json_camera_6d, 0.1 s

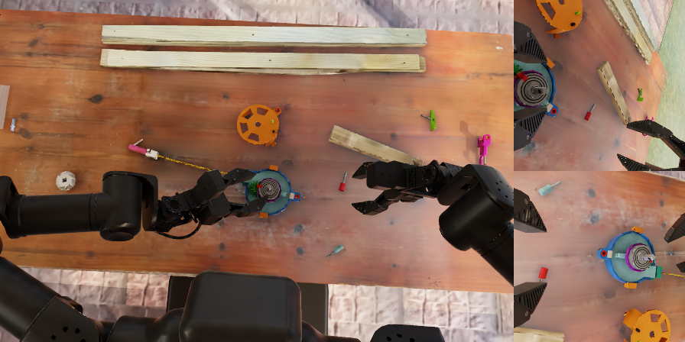R 242 48 1008, -42 17 89, 7 -97 22, 62. L 1 40 1018, 71 -21 68, 47 85 -23, 57. Camera 1122, 0 -23 -97
{"right": {"position": [0.242, 0.048, 1.008], "rotation": [-0.904, -0.152, -0.400, 0.066, -0.973, 0.222], "gripper": 0.062}, "left": {"position": [0.001, 0.040, 1.018], "rotation": [0.527, -0.480, -0.701, 0.475, 0.851, -0.226], "gripper": 0.057}}

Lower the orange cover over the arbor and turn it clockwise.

{"right": {"position": [0.242, 0.047, 1.008], "rotation": [-0.904, -0.153, -0.400, 0.066, -0.972, 0.223], "gripper": 0.063}, "left": {"position": [-0.002, -0.032, 1.022], "rotation": [0.695, -0.337, -0.635, 0.266, 0.941, -0.208], "gripper": 0.069}}
